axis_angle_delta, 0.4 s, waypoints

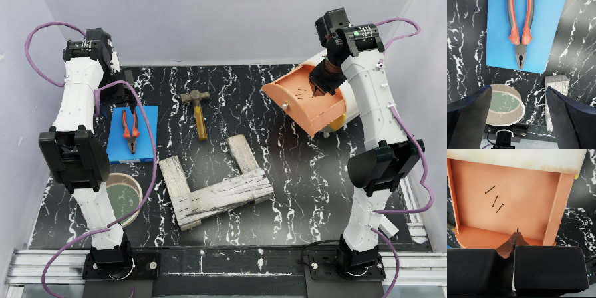R 404 -222 268, 39 -18 -90, -72 -67 -18, 0. L 399 336 187, 27 7 -96, 24 -97 -1, 72. Camera -172 33 944, 50 0 -86, 1 -100 0

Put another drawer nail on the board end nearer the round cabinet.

right position: -0.3 -1.2 1.6; rotation: -0.19 -0.78 -0.59 3.2; gripper: 0.0
left position: 0.0 0.0 0.0
